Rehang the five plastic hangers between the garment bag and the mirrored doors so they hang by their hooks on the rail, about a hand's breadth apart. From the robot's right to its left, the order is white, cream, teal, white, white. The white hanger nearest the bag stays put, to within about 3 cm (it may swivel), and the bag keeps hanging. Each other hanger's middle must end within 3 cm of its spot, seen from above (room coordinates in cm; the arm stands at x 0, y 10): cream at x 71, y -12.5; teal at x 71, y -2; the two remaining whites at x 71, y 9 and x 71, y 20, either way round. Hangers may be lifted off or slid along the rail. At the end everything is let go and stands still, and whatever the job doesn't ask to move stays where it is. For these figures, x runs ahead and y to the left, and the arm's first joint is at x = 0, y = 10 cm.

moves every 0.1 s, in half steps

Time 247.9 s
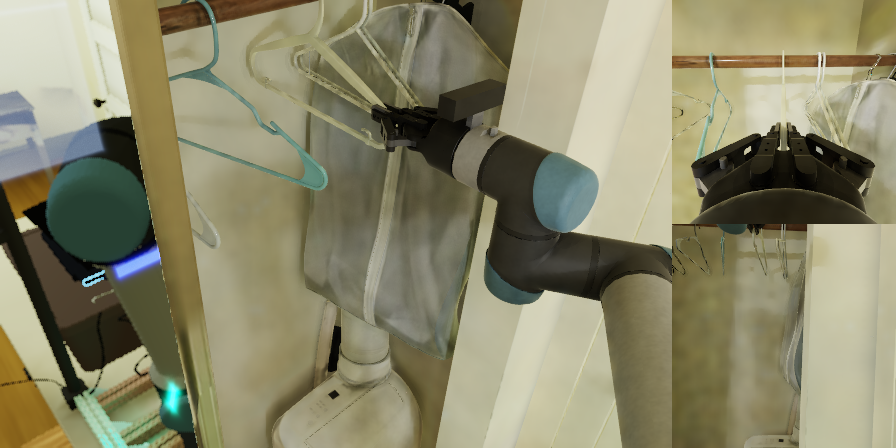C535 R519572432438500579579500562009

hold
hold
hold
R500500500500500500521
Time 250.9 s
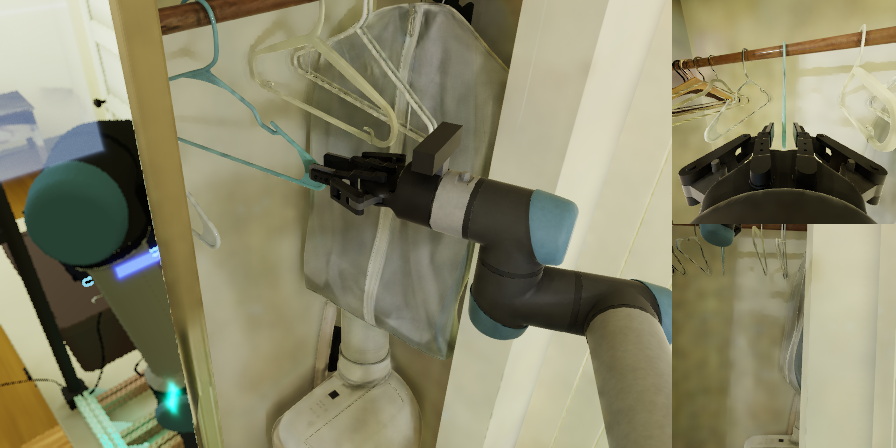C535 R497581409413500550550501587030

R457498526
R475500515
R488498508
R499498501
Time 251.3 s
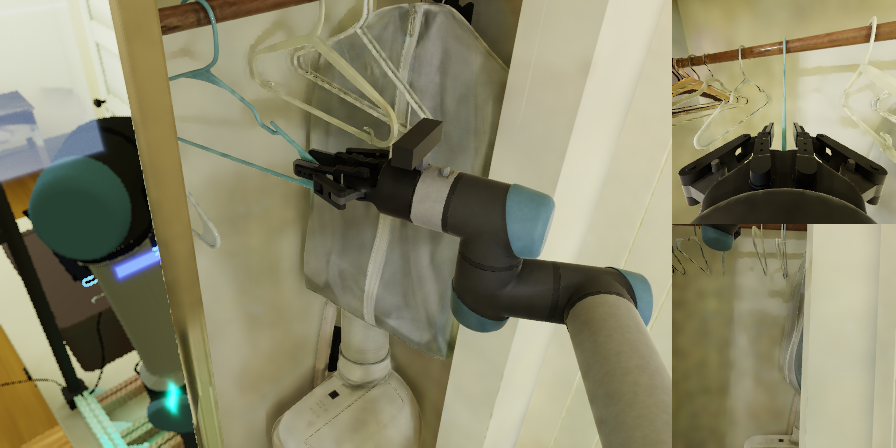C535 R493581411413500550550500587030

hold
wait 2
R501500501500502500470
R501500501500502500470
R500500500500502500473
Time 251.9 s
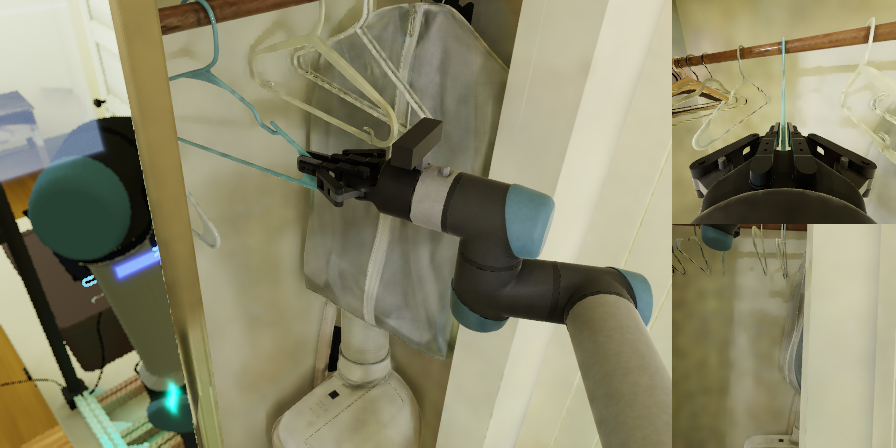C535 R493581412414500551551500586010

R499500499500500500488
R499496499500500500493
R500492500500500500493
R500486500500500500493
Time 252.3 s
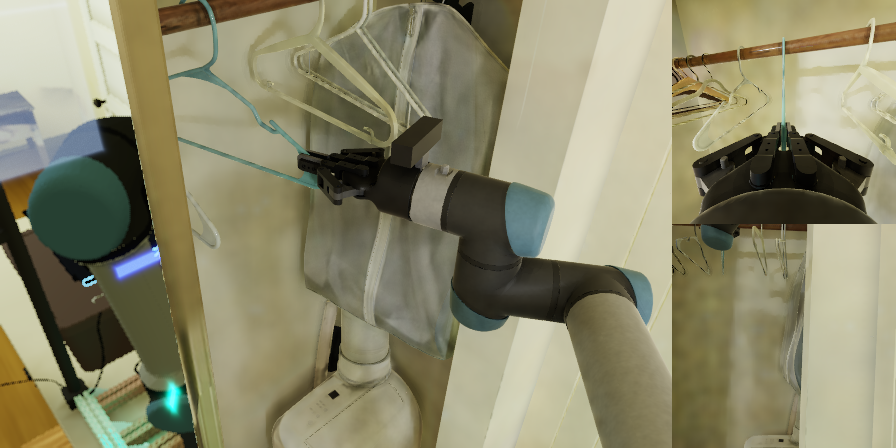C535 R493580412414500551551501586007

R500484500
R500488500
R500494497
R500498497
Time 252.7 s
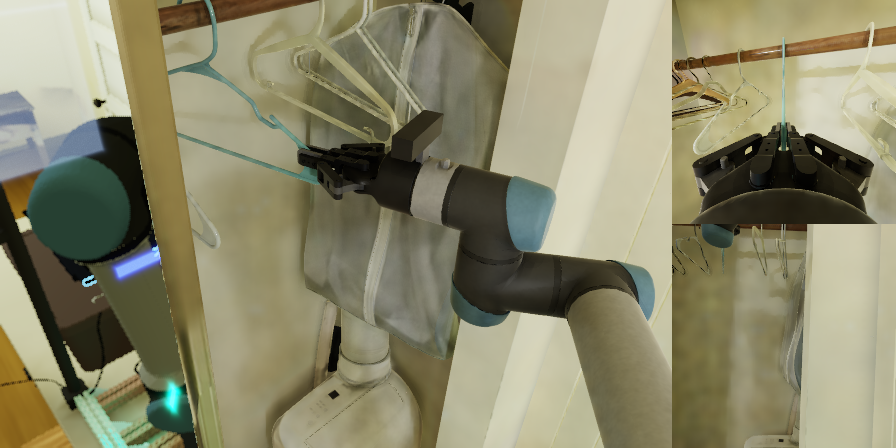C535 R493579412414500551551501586007

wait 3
R513496506503518500493
R526496516501534499493
R538498521500550500493
R538504521500550500493
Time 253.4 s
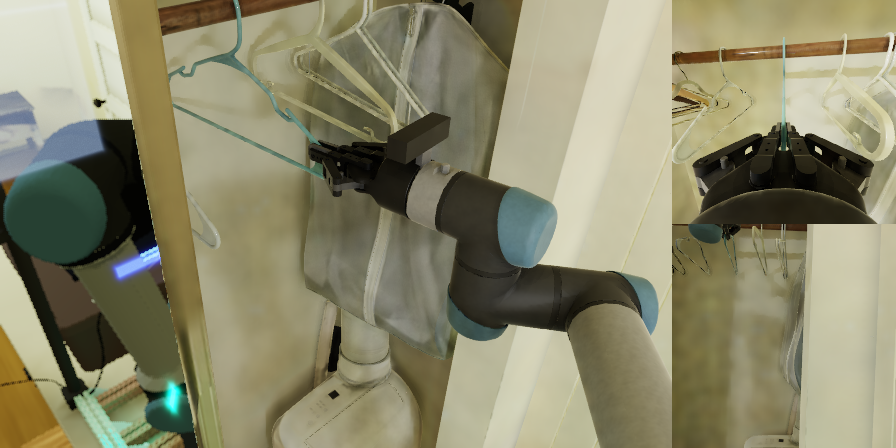C535 R498578414426500568568500574007

R526514513500536500493
R513520506500518500493
R501516501
R500508500
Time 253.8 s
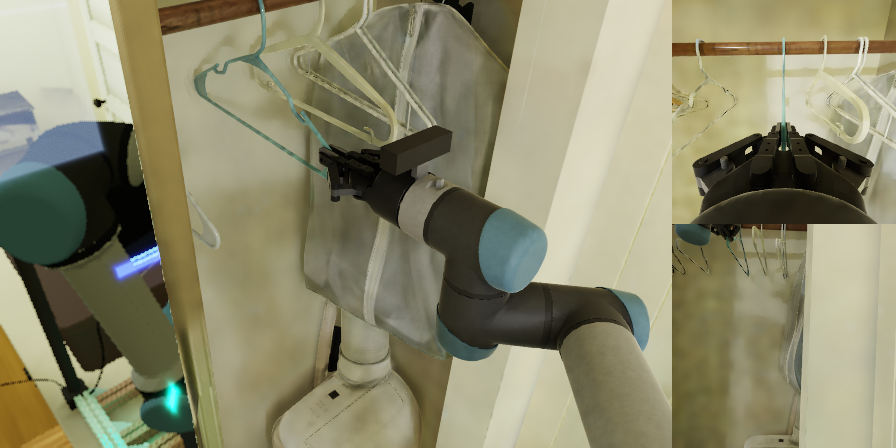C535 R500580416435500576576500565007

hold
hold
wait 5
R500500500500500500515
R500500500500500500515
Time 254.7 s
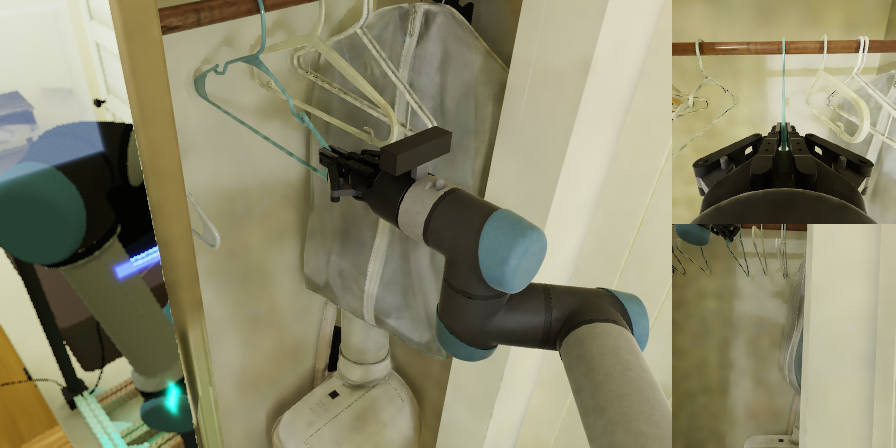C535 R500581416435500576576500565012

R516500482500500500515
R531500463500500500505
R557498449
R568496449500502500500
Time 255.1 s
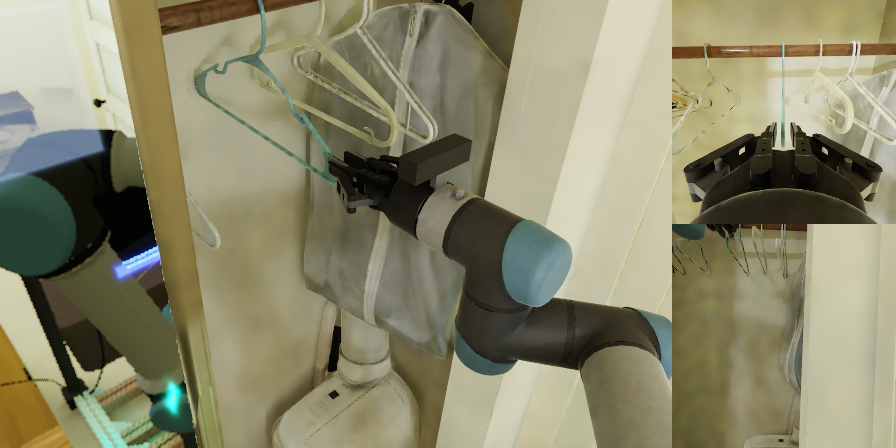C535 R507581410435500576576500565022

R583492486500506500500
R586488521500508500500
R600482569500510500500
R610478587501510499500
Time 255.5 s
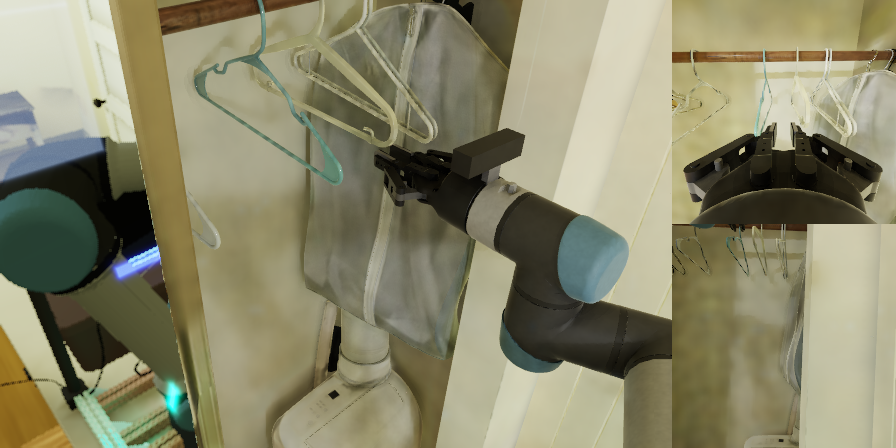C535 R523579415439500579579500561022

R614476598501510499500
R611478595500510500500
R584482574500508500500
R562488554500506500500
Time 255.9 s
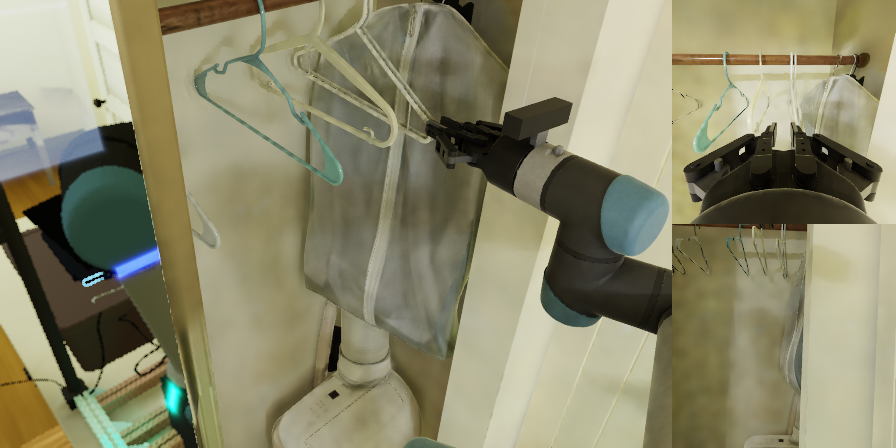C535 R541576430444500583583500556022

R529492524
R515496511
R501496501
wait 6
R491494516
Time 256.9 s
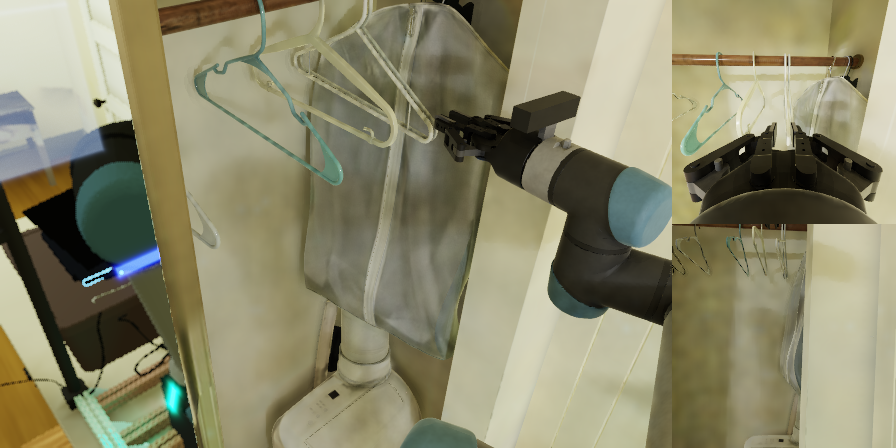C535 R543575433444500583583500556022

R480488533
R468482552
R465482560500498500500
R472496545
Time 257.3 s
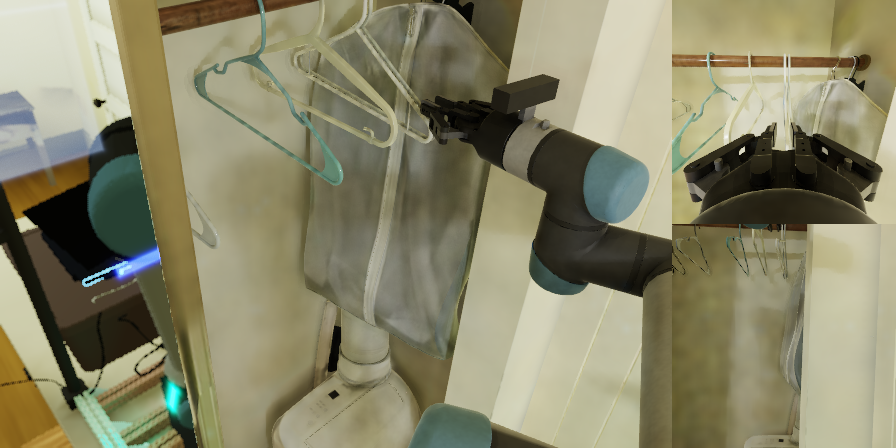C535 R538572441444500583583500556022

R482512529
R491526510
R492528509
R496530504
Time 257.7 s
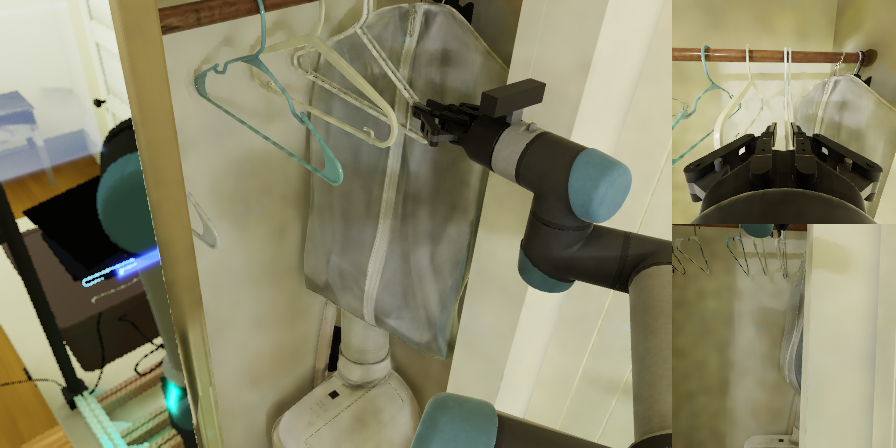C535 R536575444443500582582500557022

R496528504
R497520503
R497512503
R499506501
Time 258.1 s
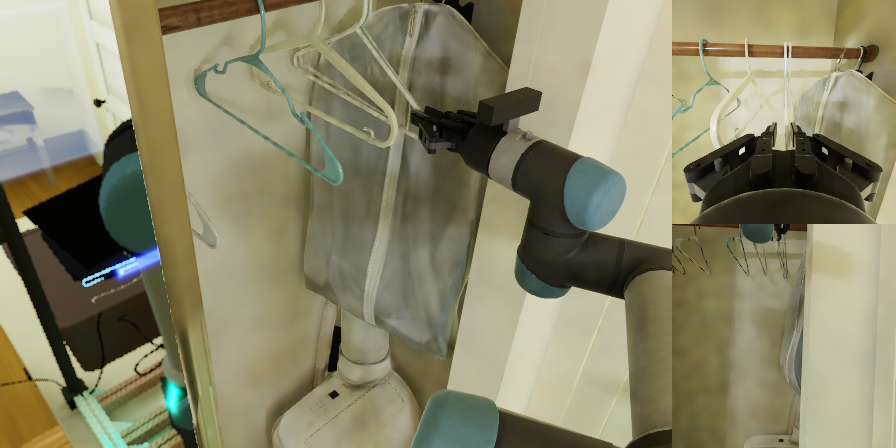C535 R536578444443500582582500557022

R499504501
hold
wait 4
R500500500500500500478
R500500500500500500478
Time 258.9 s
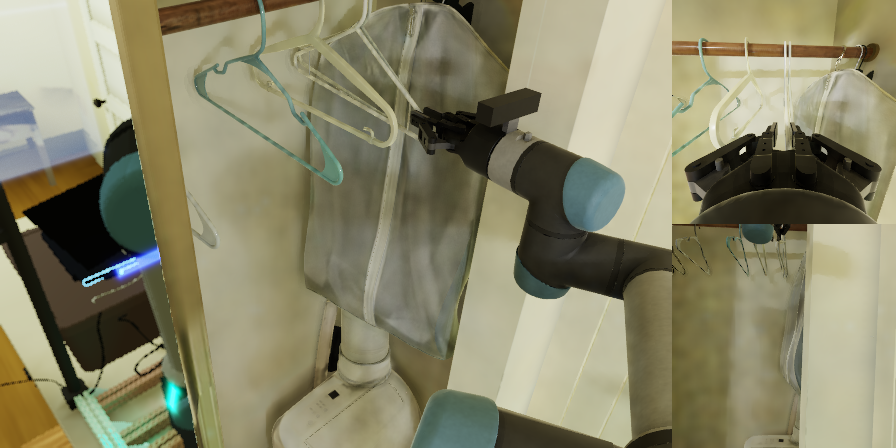C535 R536578444443500582582500557014

R500500500500500500480
R500500500500500500494
R500496500500500500493
R500492500500500500493
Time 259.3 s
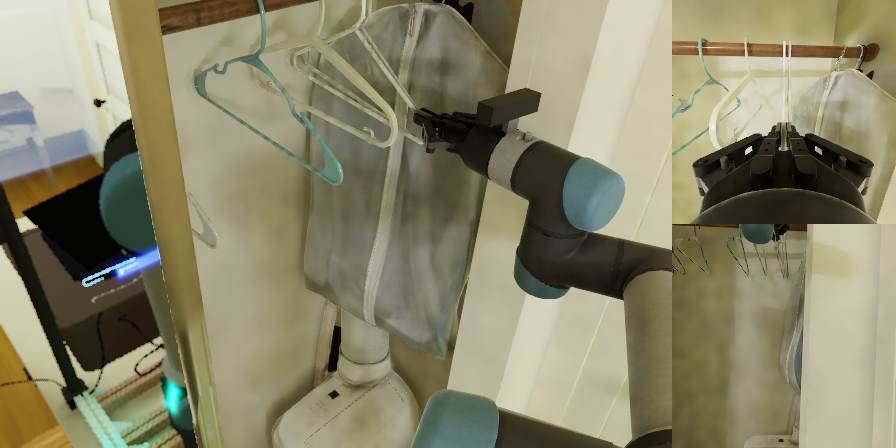C535 R536578445443500582582500557007

R500488500
R500482500
R499486499
R500490497
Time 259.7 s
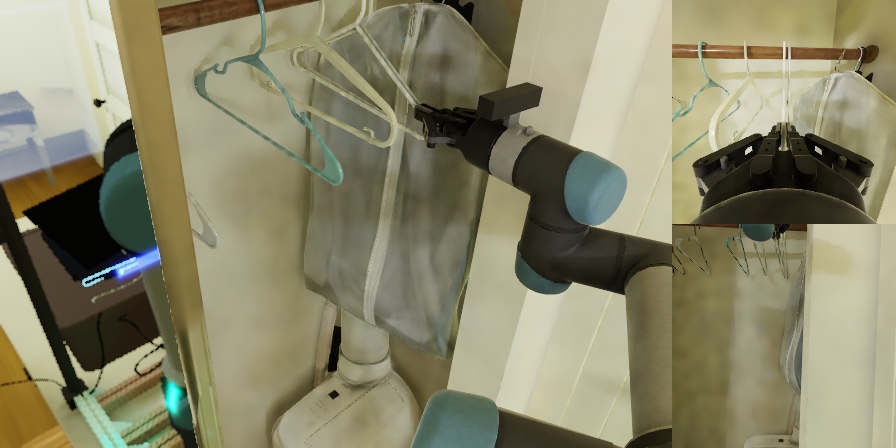C535 R536577445443501582582500557007

R500494497
R500494497
R498494496
R500494497
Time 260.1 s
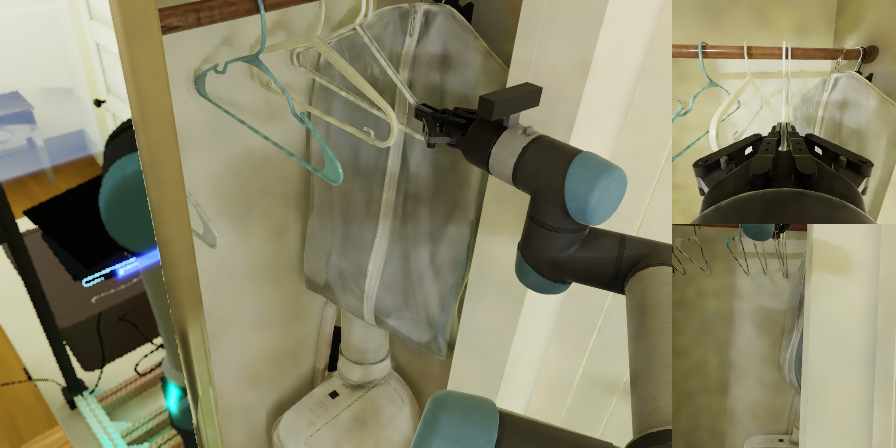C535 R536576445443500582582500557007

R499496499
hold
hold
hold
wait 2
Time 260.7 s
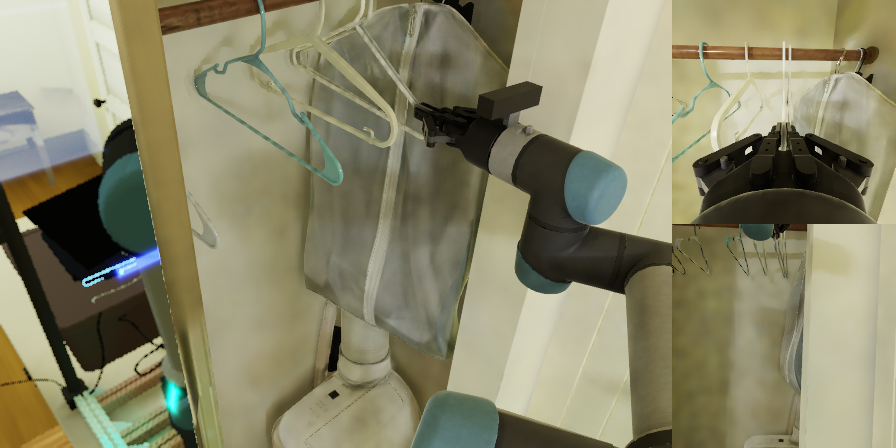C535 R536576445443500582582500557007

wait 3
R501478493
R504456487
R514448464
R524458446
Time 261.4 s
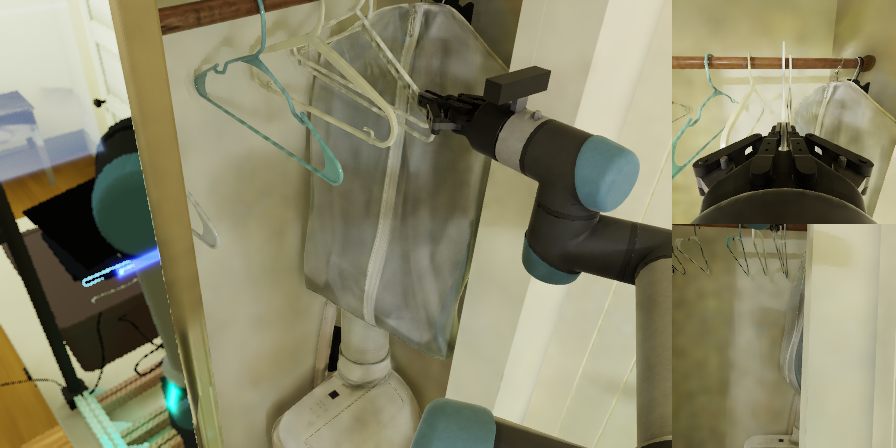C535 R537570441443500582582500557007

R535486426
R537508423
R527550441
R515576462
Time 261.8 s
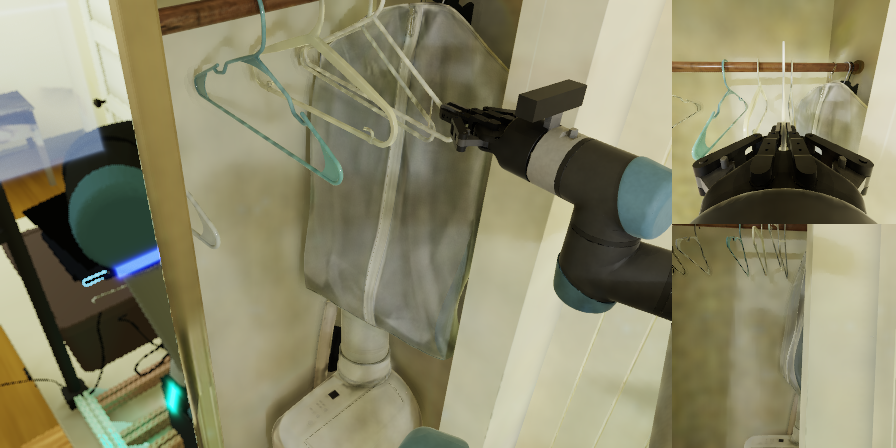C535 R543572429443500582582500557007

R501618487497500497493
R496640496494500497493
R482652514481500488493
R473648524469500480493
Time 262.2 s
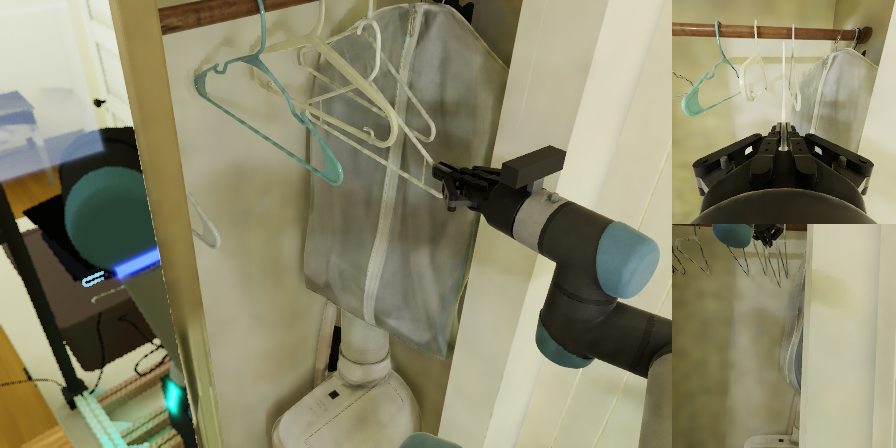C535 R542596430444508582583501556007

R460644526462498471493
R454640518460498472493
R437614492469496477493
R422590470475494483493
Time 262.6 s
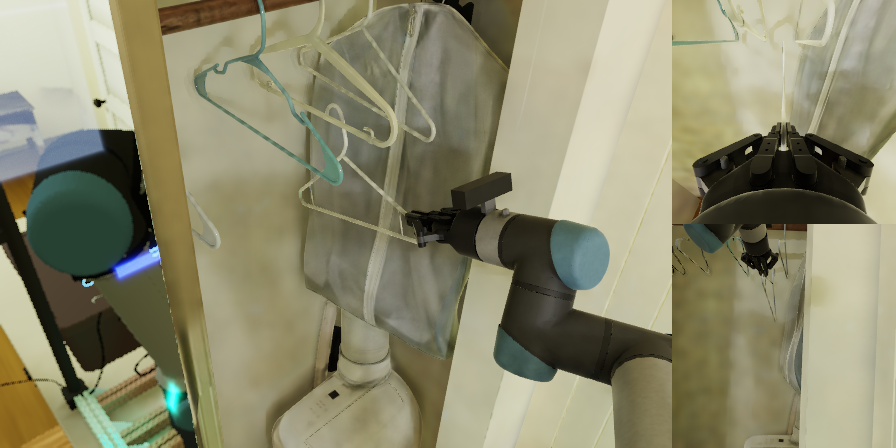C535 R533619431446535577582500558007

R399554435485492489493
R387534416490490493493
R379514401497490497493
R379508398500488500493
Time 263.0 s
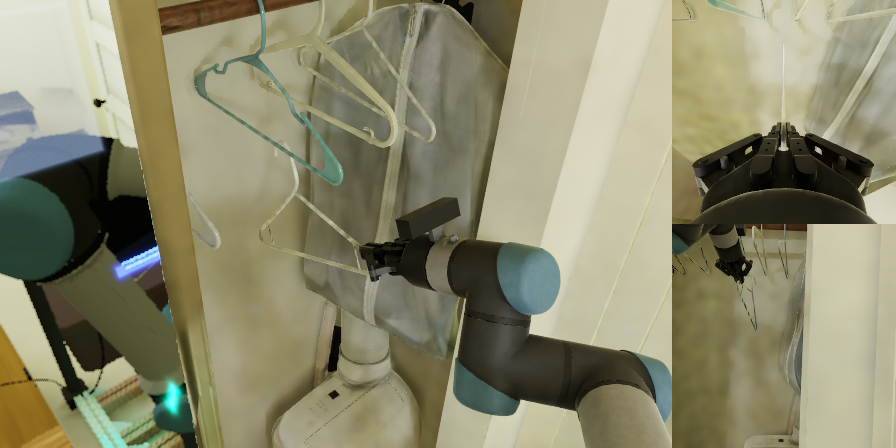C535 R513624417443541572578500562007

R380502397501488501493
R382498395501488501493
R402478405509490508493
R421458415516492515493
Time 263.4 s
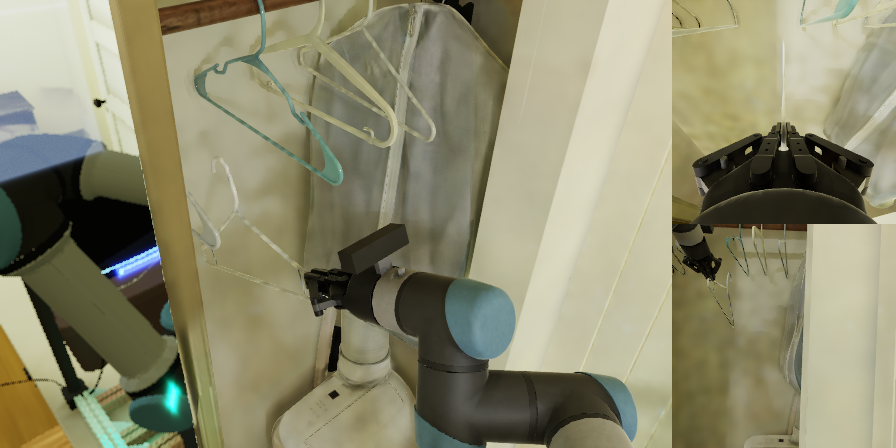C535 R494622400437536569574499567007

R461424432528496528493
R483402441536496535493
R509378454543498542493
R515368460544498543493
